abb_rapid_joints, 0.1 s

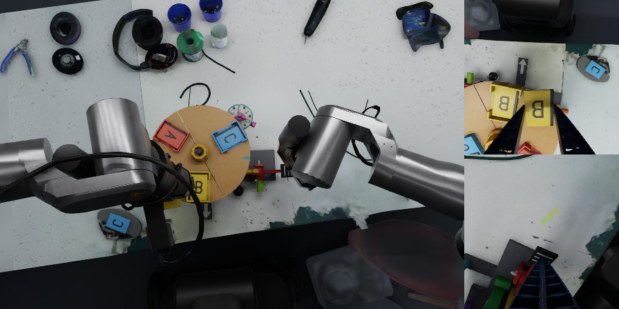R joints -53 -62 65 -106 -66 74 33, 320 -206 81, 0 2 -100, -90 -43 -1, 0. L joints -93 48 -87 -109 -82 -72 5, 287 70 189, -16 -2 -99, -11 99 0, 39. Camera 241 -57 859, 17 -2 -99, -11 -99 0
T_ROB_R: MoveAbsJ [-52.7,-61.6,65.1,-105.8,-65.8,74.4,33.1], vmax, fine, tool0;
T_ROB_R: g_MoveTo 0.0;
T_ROB_L: MoveAbsJ [-92.9,48.1,-86.8,-108.7,-82.2,-72.3,4.8], vmax, fine, tool0;
T_ROB_L: g_MoveTo 39.1;

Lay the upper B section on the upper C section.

T_ROB_L: MoveAbsJ [-86.2,55.4,-82.2,-115.0,-86.7,-74.5,-1.7], vmax, fine, tool0;
T_ROB_L: g_MoveTo 32.9;
